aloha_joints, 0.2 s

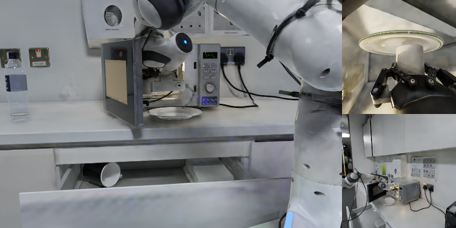R joints 36 54 -46 -80 132 161 -100, 882 4 109, 90 7 -42, -8 100 0, 82. Camera -352 425 214, 90 -39 -18, -40 -92 -1
[0.636, 0.943, -0.810, -1.392, 2.309, 2.804, -1.746, 0.94]

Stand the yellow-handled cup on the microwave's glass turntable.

[0.632, 0.955, -0.808, -1.388, 2.335, 2.799, -1.767, 0.47]
